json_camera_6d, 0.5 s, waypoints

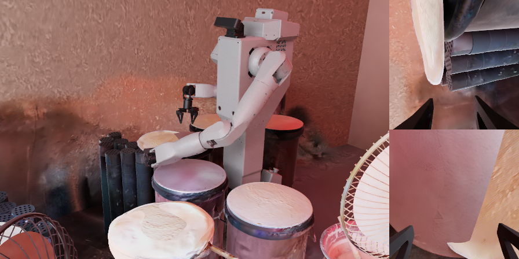R -52 -48 2450, -6 100 8, -83 -1 -55, 89. L -265 156 2176, -22 1 98, 8 100 1, 43. Camera 888, 0 -94 -34
{"right": {"position": [-0.052, -0.048, 2.450], "rotation": [0.549, 0.095, -0.830, -0.834, -0.006, -0.552], "gripper": 0.089}, "left": {"position": [-0.265, 0.156, 2.176], "rotation": [0.973, -0.077, 0.216, 0.077, 0.997, 0.007], "gripper": 0.043}}

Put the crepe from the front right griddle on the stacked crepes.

{"right": {"position": [-0.051, -0.097, 2.454], "rotation": [0.550, 0.095, -0.830, -0.833, -0.006, -0.553], "gripper": 0.089}, "left": {"position": [-0.272, 0.151, 2.170], "rotation": [0.970, -0.079, 0.229, 0.077, 0.997, 0.019], "gripper": 0.044}}
